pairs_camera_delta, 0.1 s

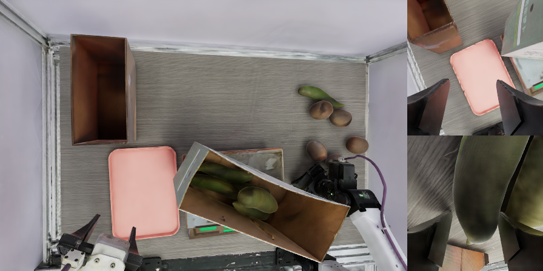R 358 194 909, -11 -2 99, 69 72 9, 62. L -163 167 452, 18 -72 67, 91 37 16, 65. Camera 852, 17 1 -99

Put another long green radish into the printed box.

R: position x=+14 y=-17 z=-5 rotation rx=+2.6 ry=+0.6 rz=-0.7 grip=-9 | L: position x=+0 y=+0 z=+0 rotation rx=-0.1 ry=+0.1 rz=+0.0
